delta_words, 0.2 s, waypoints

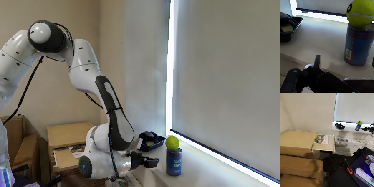R 45 388 833, 63 25 74, 76 -1 -65, 90. Camera 529, 0 12 99, 100 -1 0

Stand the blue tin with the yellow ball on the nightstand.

R right 9 up 1 near 7 tipaway 2 cw 2
